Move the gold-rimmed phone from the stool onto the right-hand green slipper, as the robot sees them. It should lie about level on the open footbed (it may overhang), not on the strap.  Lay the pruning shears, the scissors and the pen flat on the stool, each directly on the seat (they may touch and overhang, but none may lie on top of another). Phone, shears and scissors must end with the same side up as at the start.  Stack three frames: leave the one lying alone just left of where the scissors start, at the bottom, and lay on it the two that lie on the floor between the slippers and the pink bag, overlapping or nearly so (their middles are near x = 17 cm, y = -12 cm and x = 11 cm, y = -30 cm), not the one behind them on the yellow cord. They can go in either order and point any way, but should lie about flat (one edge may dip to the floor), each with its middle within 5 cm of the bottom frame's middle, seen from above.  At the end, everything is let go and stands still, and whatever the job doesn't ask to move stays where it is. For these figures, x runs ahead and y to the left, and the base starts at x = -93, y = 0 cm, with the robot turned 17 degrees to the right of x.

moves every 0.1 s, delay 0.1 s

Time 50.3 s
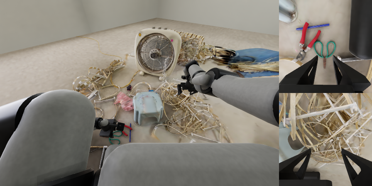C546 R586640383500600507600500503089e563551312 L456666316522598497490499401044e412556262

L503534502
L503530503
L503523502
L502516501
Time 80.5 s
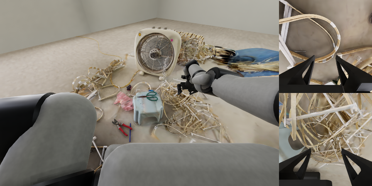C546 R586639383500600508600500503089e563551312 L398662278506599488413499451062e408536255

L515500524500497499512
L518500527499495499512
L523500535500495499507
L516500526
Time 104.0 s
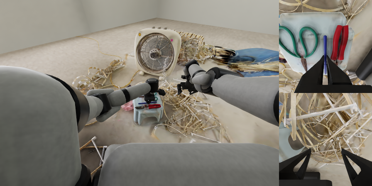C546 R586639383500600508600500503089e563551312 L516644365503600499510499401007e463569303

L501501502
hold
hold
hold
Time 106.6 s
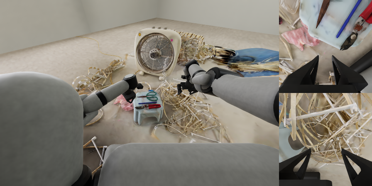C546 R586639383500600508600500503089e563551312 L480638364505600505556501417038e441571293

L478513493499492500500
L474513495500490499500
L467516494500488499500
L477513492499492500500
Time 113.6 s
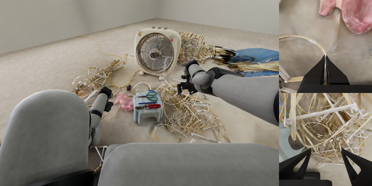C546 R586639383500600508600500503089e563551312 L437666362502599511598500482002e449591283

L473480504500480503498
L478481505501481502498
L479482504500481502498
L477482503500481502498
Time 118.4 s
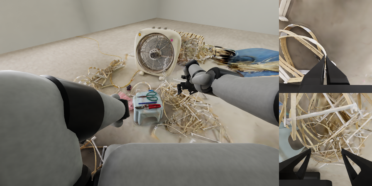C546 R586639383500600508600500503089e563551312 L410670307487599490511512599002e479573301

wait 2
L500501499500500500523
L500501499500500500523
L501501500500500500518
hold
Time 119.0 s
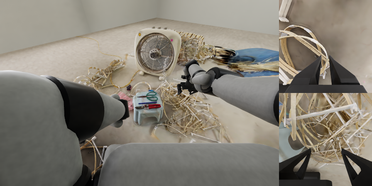C546 R586639383500600508600500503089e563551312 L409670307486599490510512599023e479573301

hold
hold
hold
L501485500
L500471500
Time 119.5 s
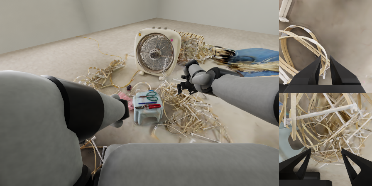C546 R586639383500600508600500503089e563551312 L409669307486599490510512599025e480573302

L497460505502501500500
L497459509505503499500
L493456512508505498500
L491454513510506497500
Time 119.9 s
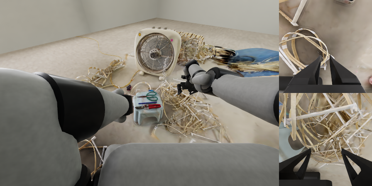C546 R586639383500600508600500503089e563551312 L408654308487599495513507599025e483569304

L494472507506503499500
L498491501e499493503
L501502497e499495502
hold
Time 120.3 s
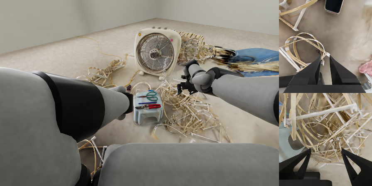C546 R586639383500600508600500503089e563551312 L406645310489599503516499599025e483567305

hold
hold
hold
hold
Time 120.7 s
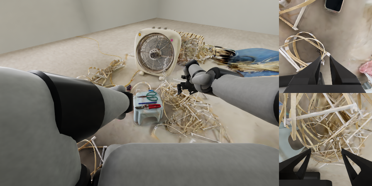C546 R586639383500600508600500503089e563551312 L406645310489599502517499599025e483566305

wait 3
B497497498
B494493496
B491490494
B489488494
B489487494
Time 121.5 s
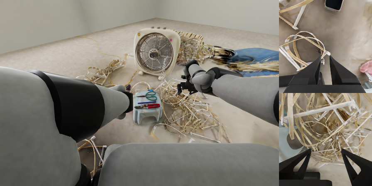C546 R588640380500600508600500502089e564551310 L408645309489599502518500598025e485566303

B492490495
B495493497
hold
hold
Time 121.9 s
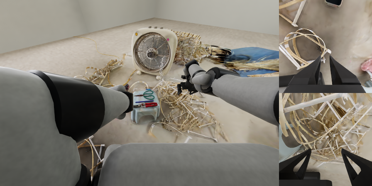C546 R587645380500600508600500502089e564556310 L407650308489599502517500599025e484572303

hold
hold
hold
hold
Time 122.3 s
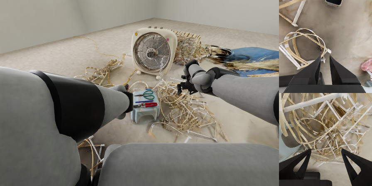C546 R587645381500600508600500502089e564556310 L407650309489599502517500599025e484572303

hold
hold
hold
hold
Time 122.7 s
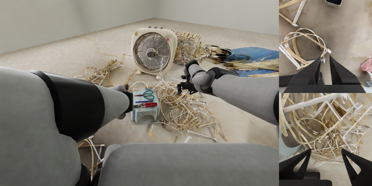C546 R587645381500600508600500502089e564556310 L407650309489599502517500599025e484572303

hold
hold
hold
hold
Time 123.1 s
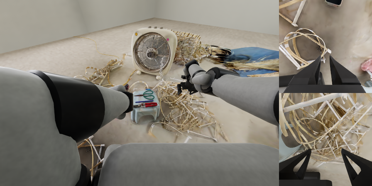C546 R587645381500600508600500502089e564556310 L407650309489599502517500599025e484572303

done
